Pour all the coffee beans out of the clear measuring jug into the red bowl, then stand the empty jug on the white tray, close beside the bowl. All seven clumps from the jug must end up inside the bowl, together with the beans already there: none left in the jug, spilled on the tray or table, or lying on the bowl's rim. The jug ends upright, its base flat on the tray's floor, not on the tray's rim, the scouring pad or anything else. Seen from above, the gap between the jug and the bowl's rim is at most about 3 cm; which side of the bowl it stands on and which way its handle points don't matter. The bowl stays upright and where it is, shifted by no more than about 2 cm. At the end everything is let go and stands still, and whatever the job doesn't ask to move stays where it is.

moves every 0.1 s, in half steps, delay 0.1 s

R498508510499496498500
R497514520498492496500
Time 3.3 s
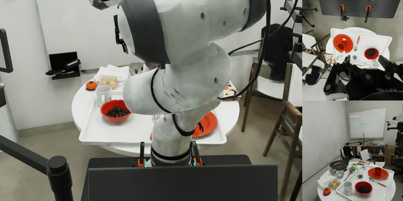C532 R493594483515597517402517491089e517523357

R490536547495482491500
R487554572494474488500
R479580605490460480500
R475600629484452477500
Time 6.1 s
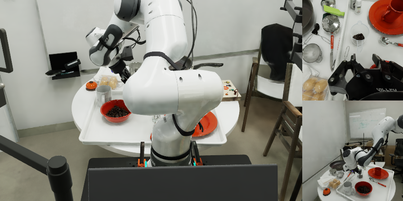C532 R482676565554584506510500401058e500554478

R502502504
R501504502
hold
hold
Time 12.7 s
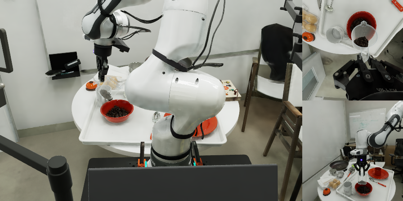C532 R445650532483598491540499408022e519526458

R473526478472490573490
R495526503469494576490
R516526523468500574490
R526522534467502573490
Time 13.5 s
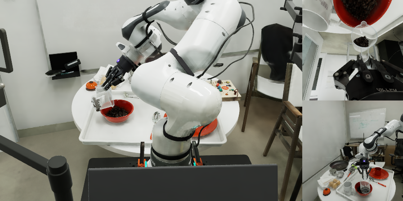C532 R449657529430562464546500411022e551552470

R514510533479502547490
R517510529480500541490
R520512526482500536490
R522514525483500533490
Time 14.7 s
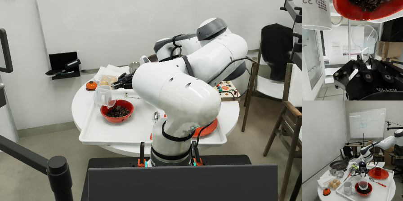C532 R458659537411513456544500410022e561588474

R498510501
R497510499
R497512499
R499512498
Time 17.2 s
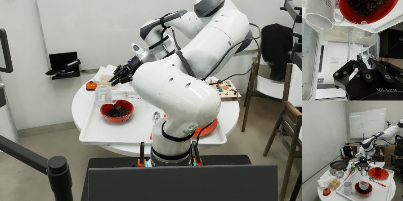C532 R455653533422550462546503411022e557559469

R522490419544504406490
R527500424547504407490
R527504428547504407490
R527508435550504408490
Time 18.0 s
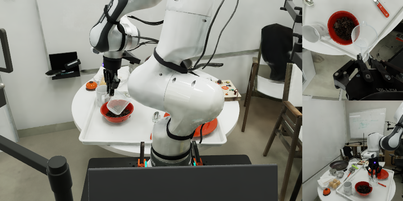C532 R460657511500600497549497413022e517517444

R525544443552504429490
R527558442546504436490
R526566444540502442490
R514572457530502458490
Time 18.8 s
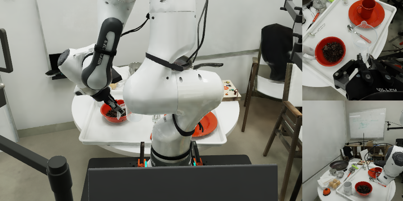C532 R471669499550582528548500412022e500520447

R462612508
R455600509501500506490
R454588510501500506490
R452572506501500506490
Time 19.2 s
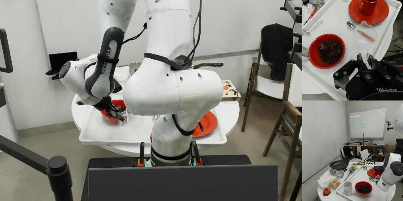C532 R471680501552581528548500412022e498528456

R454558503501498506490
R459546498501498506490
R463536494504498507490
R466530490504498507490
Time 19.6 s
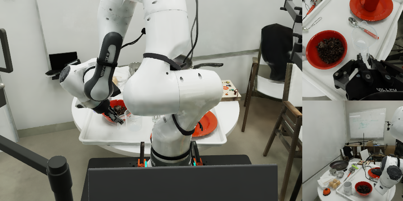C532 R470685503552581527547499412022e496532461

R467528488504498507490
R469528487501498506490
R469528487501498506490
R471526488501498506490
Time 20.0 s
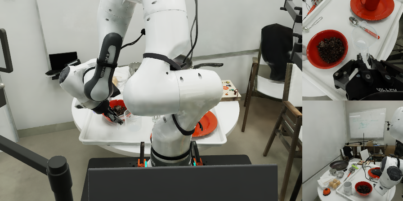C532 R469686503552581528547500412022e496533461

R477520489
R485512492
R492504497
hold
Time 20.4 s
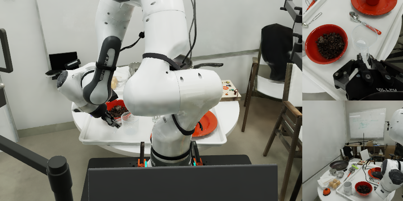C532 R466689501550582529548502412022e494535463

R500496500
hold
R504496498
R504496500
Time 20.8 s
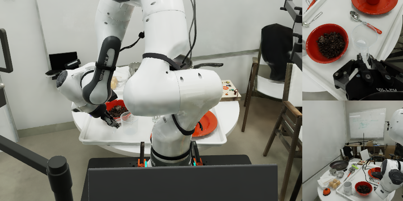C532 R465689502550582529548502412022e494536463

R504496498
R504496498
R504496498
R504498498
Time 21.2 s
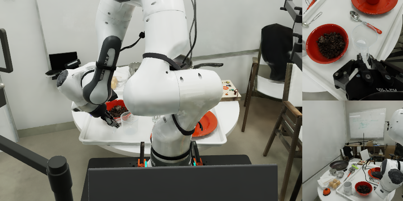C532 R465689502549582529548502412022e495536464

R504498498
R503496496500500500536
R503496496500500500536
R503496496500500500536
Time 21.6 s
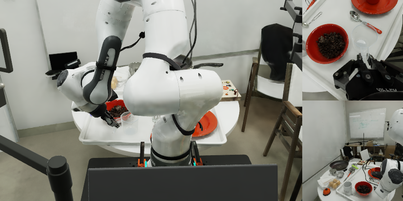C532 R465689502549582529548502412027e495535463

R502496499499500498526
R496486497500500500516
R488478495500500500506
R475446486
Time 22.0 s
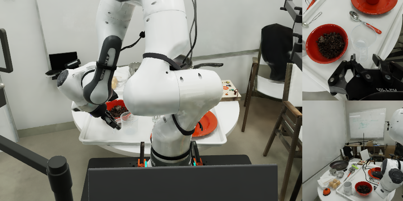C532 R465688501549582529548503412059e495534462

R466420477
R465394475
R473376478
R488392486501498493500
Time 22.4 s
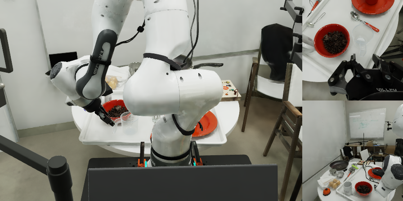C532 R459679499547584528547503412058e495529457

R502414490501498493500
R510448493498500492500
R512474494496500493500
R511490495495502494500
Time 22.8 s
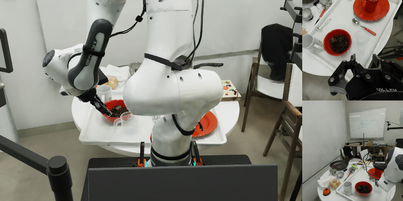C532 R457667498547583531548505413058e497522448

R508496494495502494500
R504496496496502496500
R502496495496500496500
R499496498
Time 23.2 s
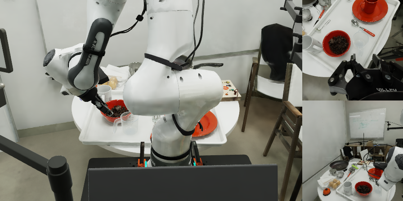C532 R458667497548582530548503412058e497521447

R498496501
R497496504
R496498504
R496498504
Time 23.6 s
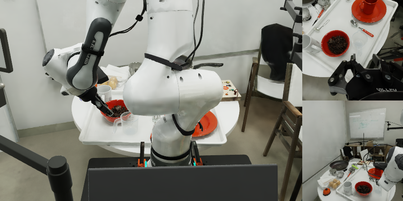C532 R458666497549582529548502412058e497521447

hold
hold
hold
hold
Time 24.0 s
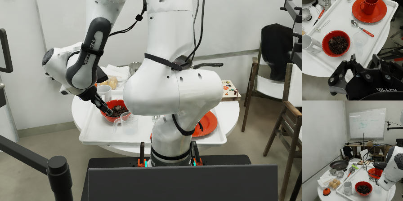C532 R458666497549582529548502412058e497521447

hold
hold
hold
hold
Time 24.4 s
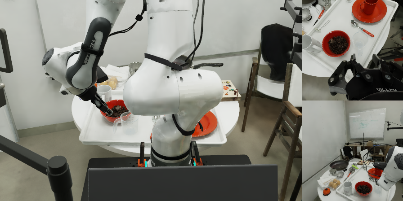C532 R458666497549582529548502412058e497521447

hold
hold
hold
hold
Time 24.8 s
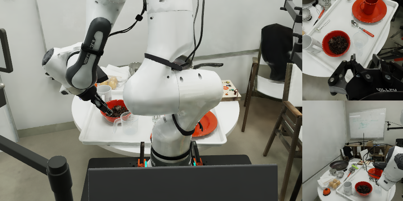C532 R458666497549582529548502412058e497521447

hold
hold
hold
hold
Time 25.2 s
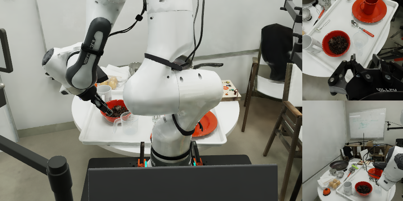C532 R458666497549582529548502412058e497521447

done
